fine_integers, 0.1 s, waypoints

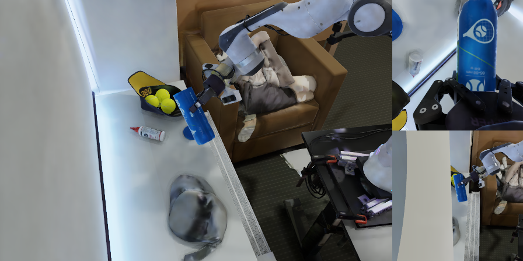R 678 -253 192, 75 59 -29, -22 63 74, 73. Camera 748 521 973, -8 -65 -75, -99 12 0
67828,-25291,19159,2213,19947,10506,7289

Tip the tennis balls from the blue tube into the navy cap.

65775,-20669,19985,-1120,19551,8752,3328
